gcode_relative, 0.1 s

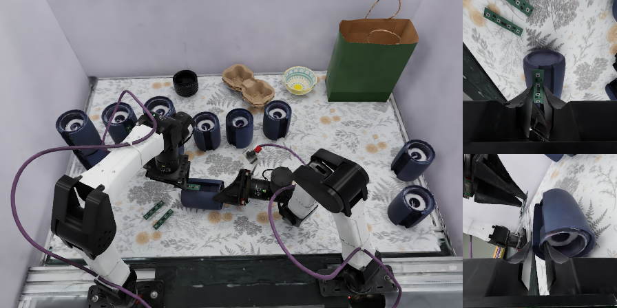R 241 48 83, 25 97 -3, 49 -15 -86, 17. L 264 143 125, 2 13 -99, 97 -23 -1, 16. Camera -178 11 952, 54 -1 -84, -6 -100 -3

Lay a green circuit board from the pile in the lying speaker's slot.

T1 G91 G1 X0.0 Y0.0 Z0.0 A0.0 B0.0 C0.0 S0.0
T2 G91 G1 X1.1 Y-2.1 Z-1.9 A-0.1 B0.1 C0.5 S0.0
